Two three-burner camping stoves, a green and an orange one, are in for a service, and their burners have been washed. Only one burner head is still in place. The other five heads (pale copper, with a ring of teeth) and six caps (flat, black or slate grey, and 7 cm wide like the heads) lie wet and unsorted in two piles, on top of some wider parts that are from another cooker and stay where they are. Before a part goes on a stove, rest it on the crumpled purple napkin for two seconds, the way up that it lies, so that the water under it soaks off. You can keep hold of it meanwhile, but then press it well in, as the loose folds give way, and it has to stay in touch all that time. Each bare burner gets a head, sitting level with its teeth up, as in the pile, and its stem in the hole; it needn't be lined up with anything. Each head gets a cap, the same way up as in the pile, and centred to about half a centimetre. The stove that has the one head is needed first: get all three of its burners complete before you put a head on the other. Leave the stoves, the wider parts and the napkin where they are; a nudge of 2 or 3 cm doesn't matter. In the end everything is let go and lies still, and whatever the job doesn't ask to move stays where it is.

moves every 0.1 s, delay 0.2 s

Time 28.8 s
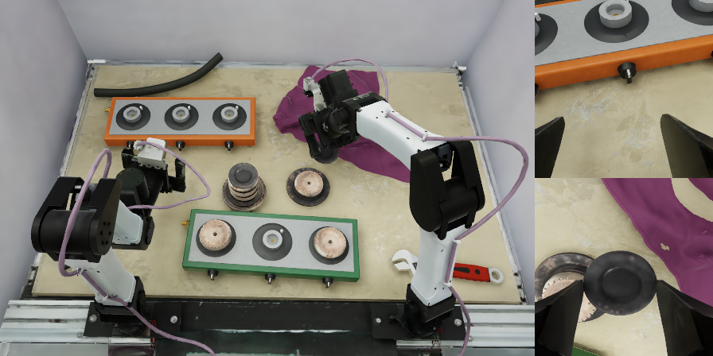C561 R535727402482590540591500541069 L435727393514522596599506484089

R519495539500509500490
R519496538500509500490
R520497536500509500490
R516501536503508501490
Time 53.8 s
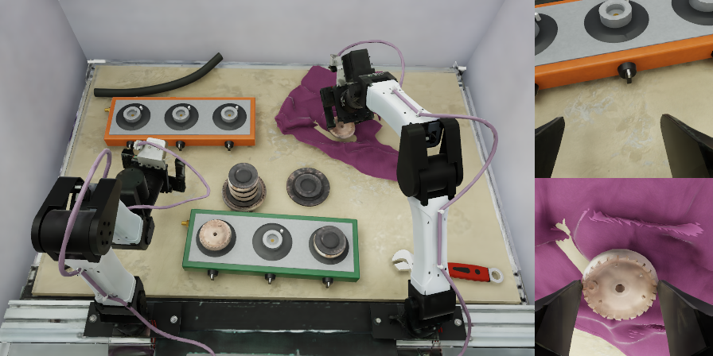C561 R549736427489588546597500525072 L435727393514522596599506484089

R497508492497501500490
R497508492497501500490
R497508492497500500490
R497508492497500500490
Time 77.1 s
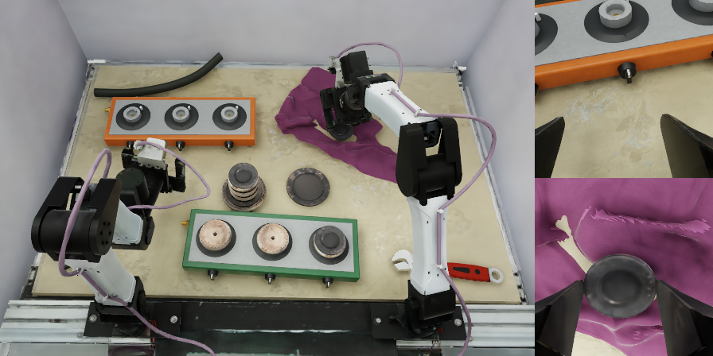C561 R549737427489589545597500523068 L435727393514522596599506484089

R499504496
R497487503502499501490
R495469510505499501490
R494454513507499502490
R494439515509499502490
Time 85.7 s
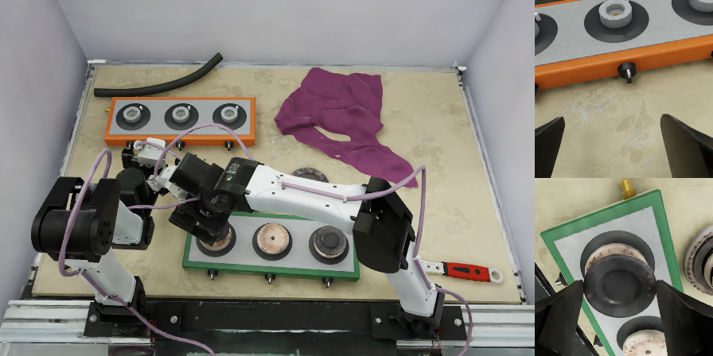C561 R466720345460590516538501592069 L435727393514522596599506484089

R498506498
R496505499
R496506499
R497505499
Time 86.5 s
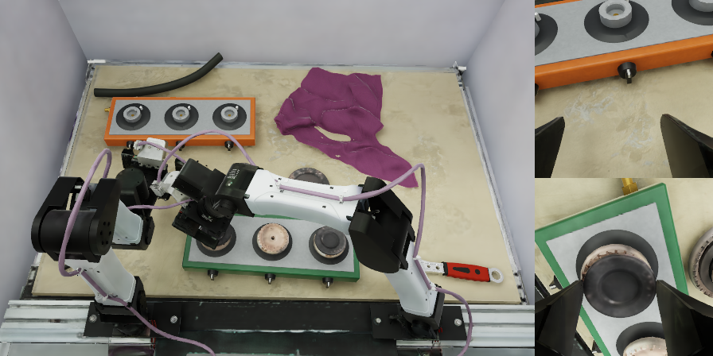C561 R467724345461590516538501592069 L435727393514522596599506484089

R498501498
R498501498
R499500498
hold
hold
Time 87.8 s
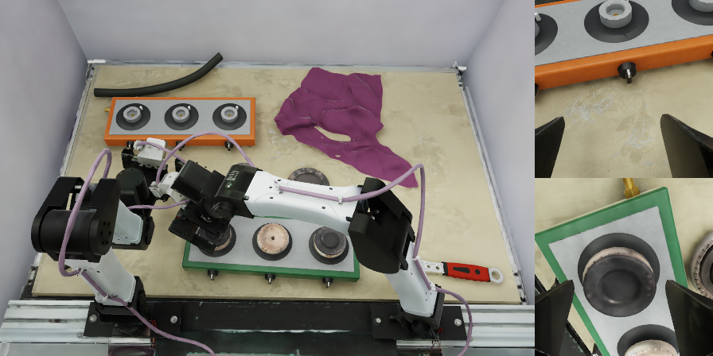C561 R466724345460590516538500592087 L435727393514522596599506484089

hold
R500493500499501500500
R500486500499502500500
R500472503500504501500
R499461506500507502500
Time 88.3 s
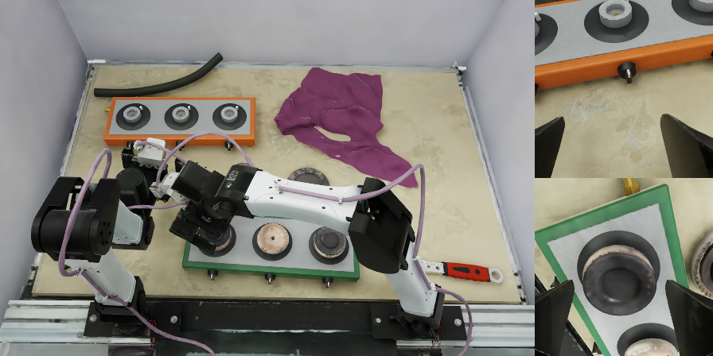C561 R467724344461591516538500592087 L435727393514522596599506484089

R504460517500509501500
R509464525500511501500
R516475534499512499500
R521486542499514498500
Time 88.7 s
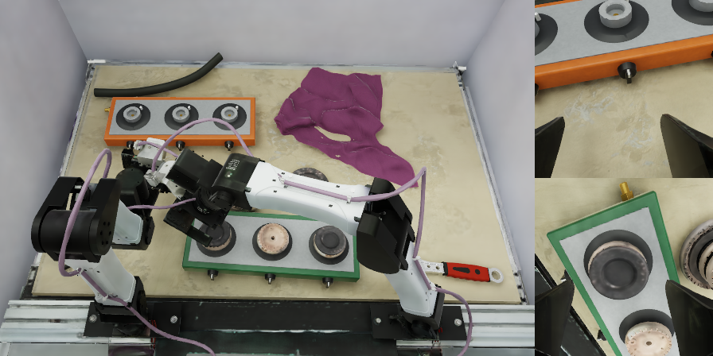C561 R465713346459589519541500591087 L435727393514522596599506484089

R522494547498514497500
R520501547498513497500
R512506547500511501500
R507510548501510503500
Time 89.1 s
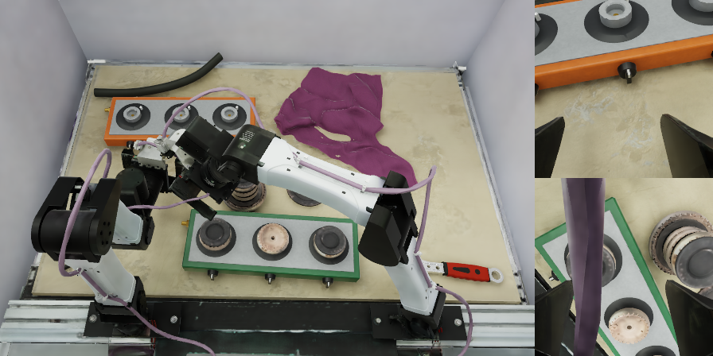C561 R470704357459588524551500586087 L435727393514522596599506484089

R502511538502507504500
R503514537502507503500
R505516534501506502500
R507519530500506501500
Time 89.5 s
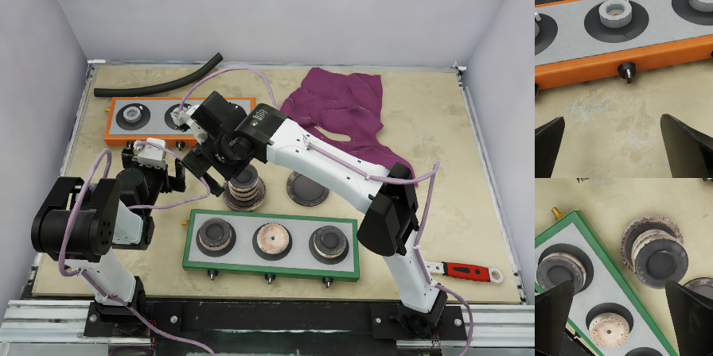C561 R474703369460587529559500581087 L435727393514522596599506484089

R510525525498504499500
R509530519497503497500
R508530513496501496500
R505528511497500497500
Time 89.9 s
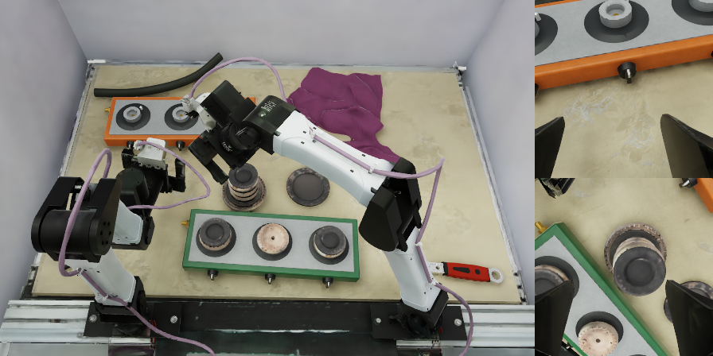C561 R477704375460586533564500577087 L435727393514522596599506484089

R504526509497500497500
R504526508497500497500
R503525508497500497500
R504527508497499497500
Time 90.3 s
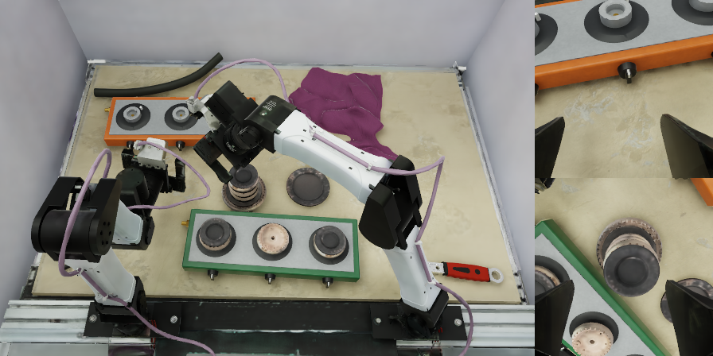C561 R479707377463587532565500576087 L435727393514522596599506484089

R505529508496499496500
R505529508496499496500
R503525507497499497500
R501522506497499498500
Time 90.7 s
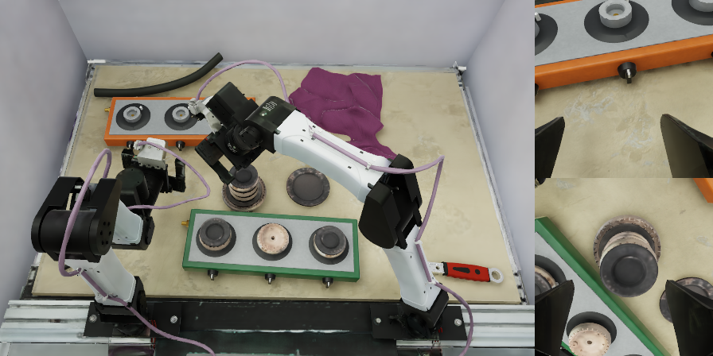C561 R480709377464588531565499576087 L435727393514522596599506484089

R501519505497499499500
R500518505
R500518505
R501517505
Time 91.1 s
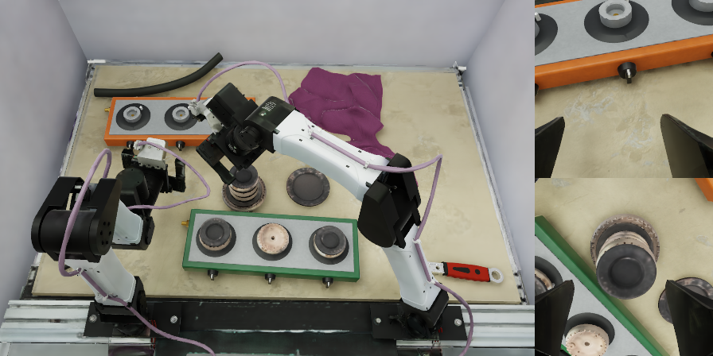C561 R481710377465588531564499576087 L435727393514522596599506484089

R500513503
R499506501
R498499500
R498496500
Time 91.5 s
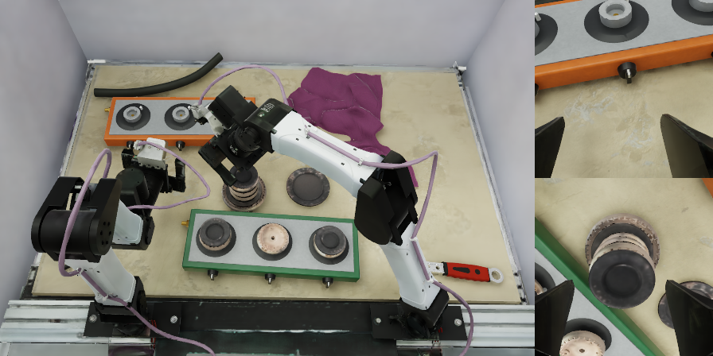C561 R481715379466590528564500577087 L435727393514522596599506484089

R499497500
R500497499
R500497499
R500497499
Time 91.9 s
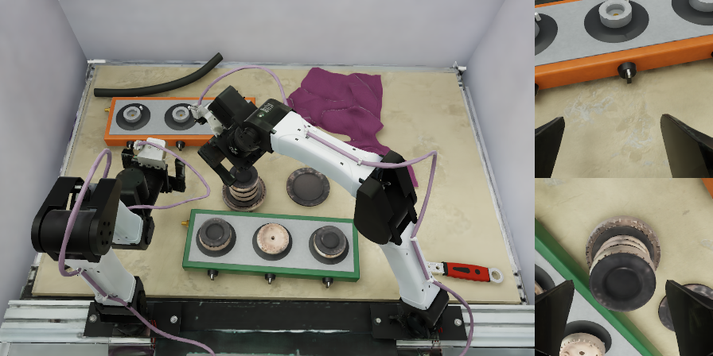C561 R481715379466590528564501577087 L435727393514522596599506484089

R500497499
R500497499
R500497499
R500497499
R502500499
R504503499
R505505498
R504504499
R502499501
R500495503503500503500
R500492503503500503500
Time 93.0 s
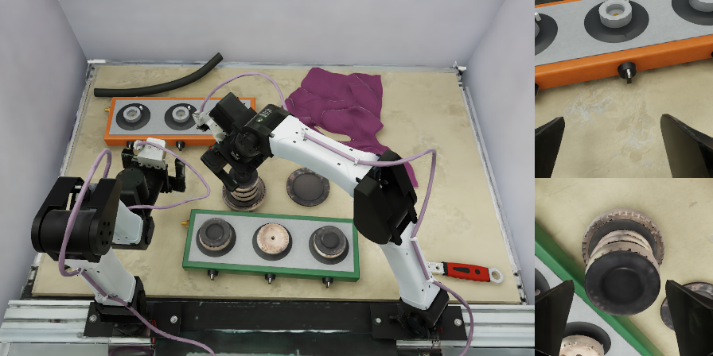C561 R482720377468591526564501577087 L435727393514522596599506484089

R500488503503500503500
R499486503503500503500
R500486503503500503500
R500486503503500503500
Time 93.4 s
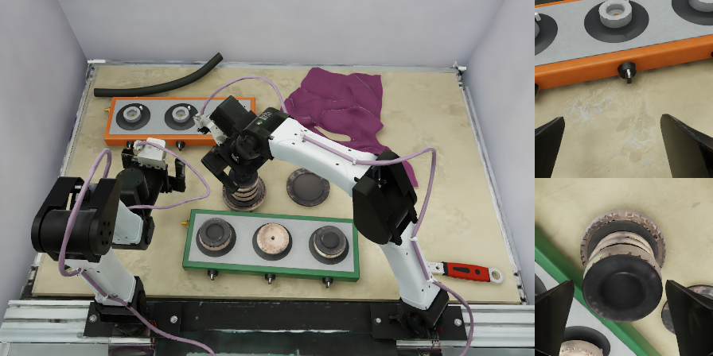C561 R482722377468591526564501577087 L435727393514522596599506484089

R500486503503500503500
R500487502503500503500
R501492502
R501498501
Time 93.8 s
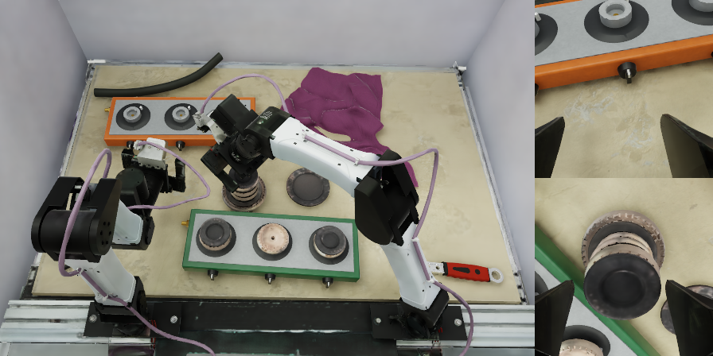C561 R482720378467590527564500577087 L435727393514522596599506484089

R501503501
R501505501
R501505501
R501504501
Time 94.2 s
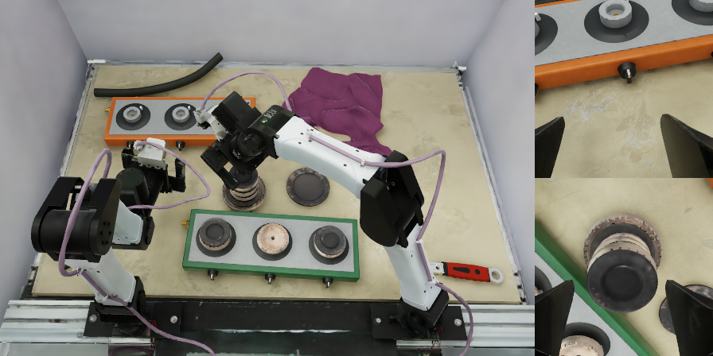C561 R482717378465589529564500577087 L435727393514522596599506484089

R501504500
R501504500
R500504500
R500504500
R500504500
R500504500
R500504500
R500504500
R500504500
R500503500
R500503499
R501504500
R501505500
R501504500
R500503500
hold
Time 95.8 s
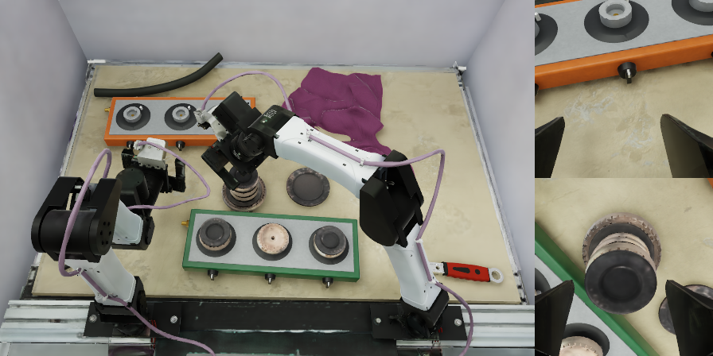C561 R482718378465589529564500577087 L435727393514522596599506484089

hold
hold
R500501501500500500469
R500501500500500500469
R500501500500500500478
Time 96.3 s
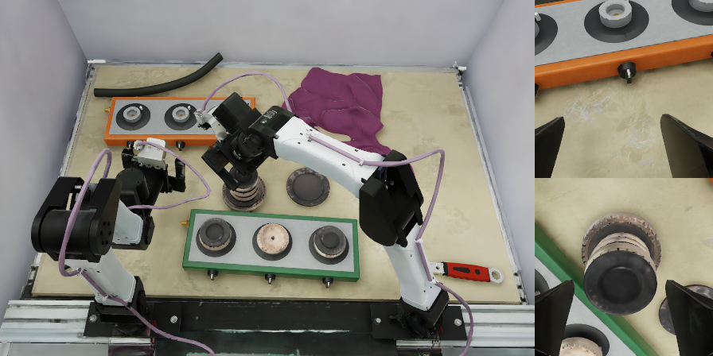C561 R482718378465589529564500577083 L435727393514522596599506484089

R500501500500501500489
R500501500500500500489
R500501500500500499489
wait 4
R500492499
R500484499
R506473503499501500490
R511462506
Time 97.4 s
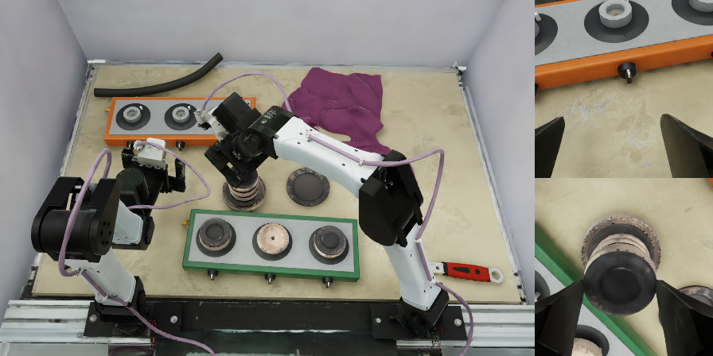C561 R482719378465589528564500577068 L435727393514522596599506484089

R523466515501504501490
R532475522501507501490
R540489524500509501490
R543492523500509501490
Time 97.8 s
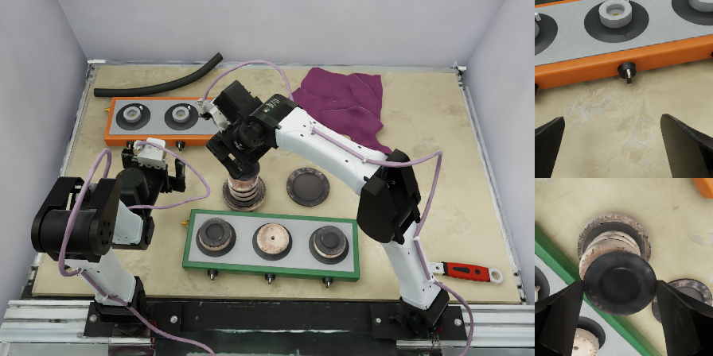C561 R485713382467590529566500575068 L435727393514522596599506484089

R541490522501509502490
R536482524504509505490
R532476526507509507490
R531475527508510507490
